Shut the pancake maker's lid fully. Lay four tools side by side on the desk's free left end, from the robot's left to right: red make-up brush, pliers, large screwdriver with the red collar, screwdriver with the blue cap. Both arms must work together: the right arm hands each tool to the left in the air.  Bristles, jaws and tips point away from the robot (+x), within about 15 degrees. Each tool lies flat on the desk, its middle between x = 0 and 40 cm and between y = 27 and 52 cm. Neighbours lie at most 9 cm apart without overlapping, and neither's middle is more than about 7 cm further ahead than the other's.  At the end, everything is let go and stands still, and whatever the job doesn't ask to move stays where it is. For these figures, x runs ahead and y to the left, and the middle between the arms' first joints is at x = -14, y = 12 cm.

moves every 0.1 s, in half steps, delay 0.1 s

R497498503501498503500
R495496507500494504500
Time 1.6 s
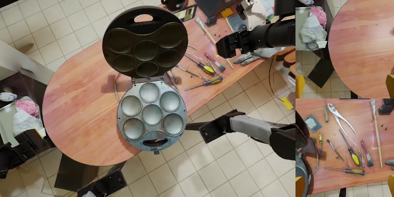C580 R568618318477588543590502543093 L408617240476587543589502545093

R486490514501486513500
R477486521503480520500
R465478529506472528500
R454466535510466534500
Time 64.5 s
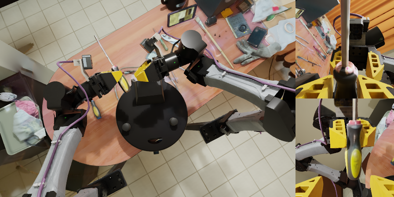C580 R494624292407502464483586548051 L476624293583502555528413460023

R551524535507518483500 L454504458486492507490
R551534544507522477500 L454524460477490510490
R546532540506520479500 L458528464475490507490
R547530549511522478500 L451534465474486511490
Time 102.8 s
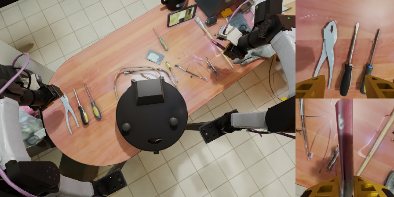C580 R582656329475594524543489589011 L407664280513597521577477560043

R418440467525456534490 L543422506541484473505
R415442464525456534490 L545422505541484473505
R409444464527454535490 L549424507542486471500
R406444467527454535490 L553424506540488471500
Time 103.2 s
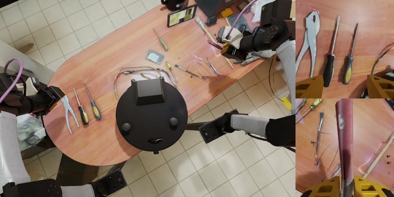C580 R573647325459586530528481594011 L414657278522591535568460561047

R406448467529454535490 L555426507540490469500
R406448467529454535490 L555426507540492469500
R406448471533454537490 L558428506539494466500
R405444475535456536490 L558426506539494466500
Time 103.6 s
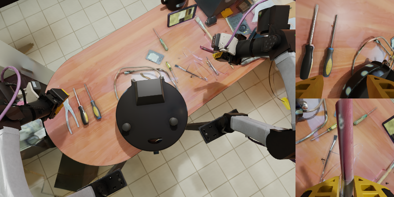C580 R560641318440575528509472596011 L424650276534580549557441557047

R405444475537456536490 L561426505538496464500
R405444475537456536490 L565426504538498464500
R405444475539456537490 L569426506538502464505
R405446475538456539490 L571428505536504463505
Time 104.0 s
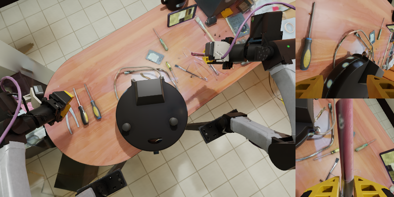C580 R549637314428564525497461592011 L432645274543569558545428552050

R405446473538456539490 L576428504536508463500
R405444473538456539490 L578428503536510463500
R406444471538456539490 L581426502535512462500
R407444469538458539490 L582426500535514462500
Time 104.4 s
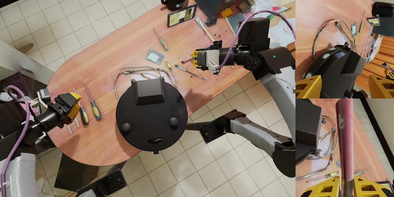C580 R536634309415550517484446583011 L442641273555554564532416544052

R409446468538458539490 L580426500534516464500
R410446466538458541490 L580428500532516463500
R410446466538458541490 L578428499531518465505
R411448464536458540490 L576430498530520467505
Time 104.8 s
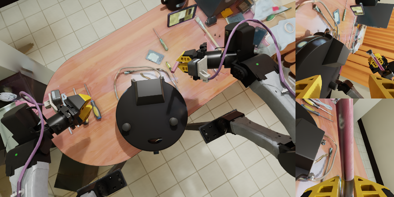C580 R522631303406534504477430568011 L455636271567537564516408536055

R411452464534458539490 L572430499529520471500
R411460464533458537490 L570430498528520473500
R413466463533458537490 L568432497527520474500
R415466460535458538490 L566434496529520477500
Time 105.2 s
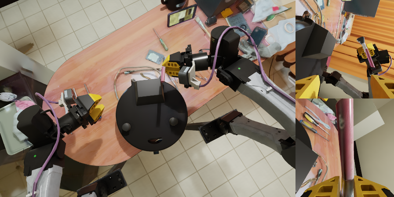C580 R510629298403523491476419554011 L465633271575525561507405531057

R416470458535456538490 L563436499529522477500
R418472457535456538490 L561436499528522479500
R444474467527468530490 L542442497525518486500
R450470469527470530490 L537452500522516487500
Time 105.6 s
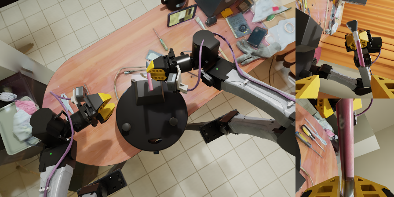C580 R498630293404513475477411540011 L474629271582513556499403525057

R454466469529472531490 L532464502517514490500
R449472467527470528490 L536474501514514491500
R460472475522476522490 L526478500514512493500
R467464480523480522490 L522478498513510494500
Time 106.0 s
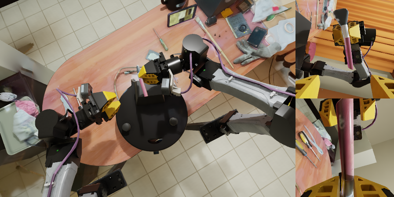C580 R492631290406508466480407532011 L478627272585507553495403522057

R469462481521482523490 L518478499513510494500
R468470478520482521490 L520480499512510496500
R470476479517482517490 L518484499512510496500
R473476483517484517490 L517484496512508498500
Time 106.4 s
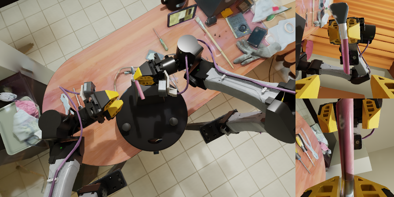C580 R489629288408505461484404524011 L480626273586505551493403521057

R479472487515486517490 L515486495512508498500
R479476487513486516490 L514486497512508498500
R477478487513486516490 L514488497510508497500
R476478484514486514490 L514488497510508497500
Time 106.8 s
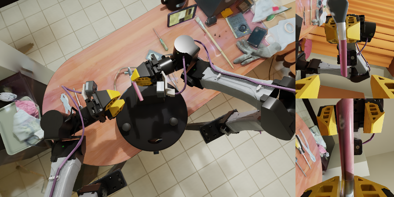C580 R487629287409504458486403521011 L481625273586503550492402520057

R480480486510488513490 L512488496509508499500
R485478490510490513490 L510488496511506500500
R488480493509492510490 L509488495511506500500
R488482493507492509490 L509488495511506500500
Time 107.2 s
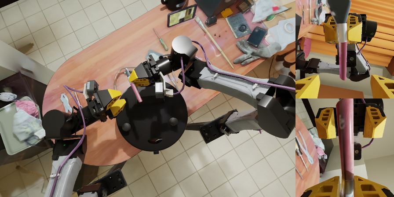C580 R486629286410503456488403519011 L481625273587503549491402520057

R488480493505492509490 L507488494509506499500
R488482493505492509490 L506492496506504500500
R491484494504494506490 L503494497
R496490494
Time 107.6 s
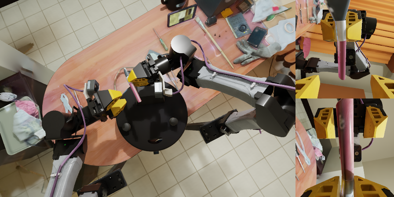C580 R485627286411501454490402516011 L482624273588501548492402517057

R499494497
hold
hold
hold
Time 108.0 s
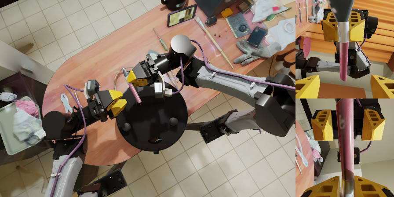C580 R485626285412501453491402515011 L482624273588501547492402517057

hold
L507502503502502501500
L514502508
L526504515
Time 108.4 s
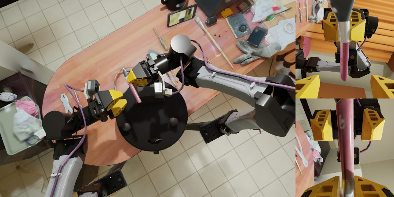C580 R485626285412501453491402516011 L483624273589501546492402517057

L530500521504502500500
L525494523506500500500
L517486526508496501500
L513478527508492501500
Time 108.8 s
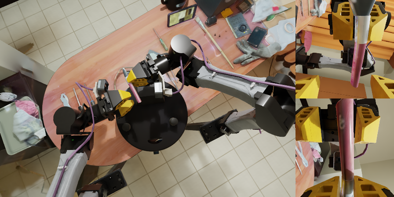C580 R485626285412501453491402516011 L489628273591502541493402521057

L512474529511492500500
L510476528511492500500
L506480528508490501500
L507478526508490501500
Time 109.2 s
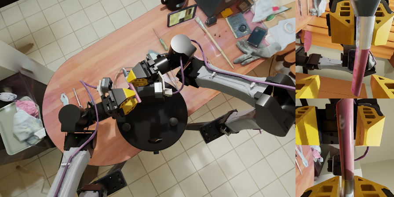C580 R485626285412501453491402516011 L492628275591502541493402520057

L509474527508492501500
L505478526506492500500
L499482523506492500500
L496484520506492500500
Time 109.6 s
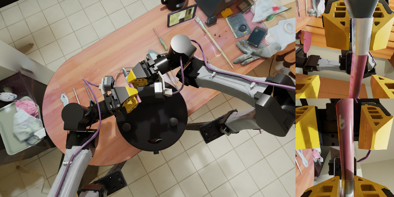C580 R485626285412501453491402516011 L494627275591501541493402519057

L494484519506492500500
L495484517506492500500
L495482517506492500500
L496484516506494500500
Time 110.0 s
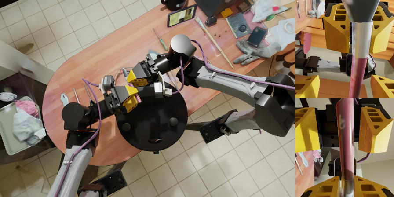C580 R485626285412501453491402516011 L493626277590501543493402518057

L498488510504496500500
L498496506
L499500502
hold
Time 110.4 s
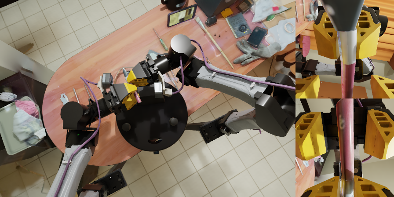C580 R485626285412501453491402516011 L493625278589500545492402516057

L501498498502500501460
L501498498500500500460
L501498498500500500463
L501498498500500500483
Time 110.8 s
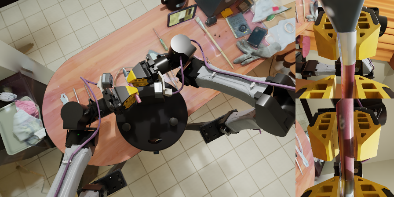C580 R485626285412501453490402516011 L493625278589500545492402516011

L501502498500500500489
L501500498500502500490
L501502498500500500490
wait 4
R500500500500500500522
R500500500500500500522
R500500500500500500516
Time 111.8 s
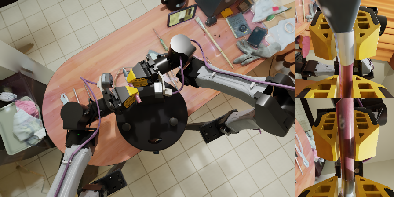C580 R485626285412501453490402516031 L493625278589500545492402516011

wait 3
R502500501 L489502496
L482502491
R506500502 L462502481499498502490
R507500503 L444500473500496504490
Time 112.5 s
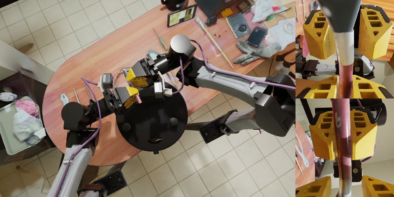C580 R485626285412501453490402516031 L492626278589501546492402517011

R510500506 L424498463501492509490
R515500506 L422502454499490514490
R514500503 L449508460496496511490
R519500506 L450524463490494515490
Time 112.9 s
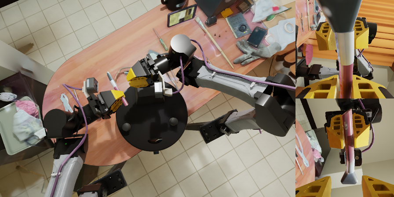C580 R485626286412501453490402516031 L479623274584503555496401511011

R521498506500502500500 L445538465486490520490
R529498509 L426544464483484526490
R532496506500504500500 L421540460486482529490
R537494504500504500500 L422538462485482533490
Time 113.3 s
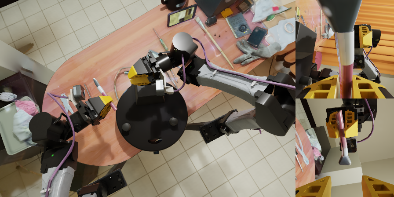C580 R487626289411501455491402516031 L467630271576517563508402517011

R539494500500506500500 L421536466486482535490
R533494498 L447526472487490527490
R531496497500504500500 L447528470485492526490
R532498500498506499500 L442532468484490530490
